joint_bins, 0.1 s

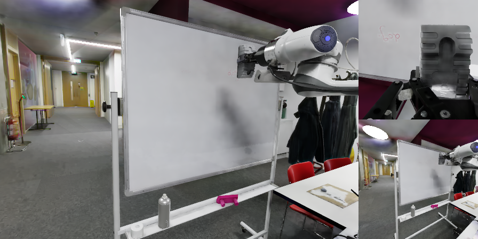R joints 0 -44 24 -124 -60 144 74, 447 204 800, 97 -25 -1, 25 97 -2, 56. Camera -128 861 652, 86 -50 -14, -50 -87 4

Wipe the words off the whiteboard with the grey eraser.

126 127 129 128 130 129 127 49
